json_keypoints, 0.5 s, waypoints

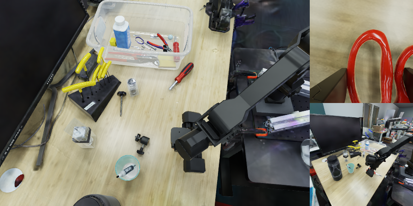R 342 222 35, 30 -1 -95, 4 -100 2, 39. Camera 429 404 701, 3 -45 -89, -100 -7 0
{"arm": {"points": [305.8, 222.8, 149.4, 341.1, 250.9, 34.4, 343.4, 192.3, 35.7]}}

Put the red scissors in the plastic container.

{"arm": {"points": [334.1, 82.3, 271.6, 386.2, 89.4, 163.3, 382.7, 69.7, 162.2]}}
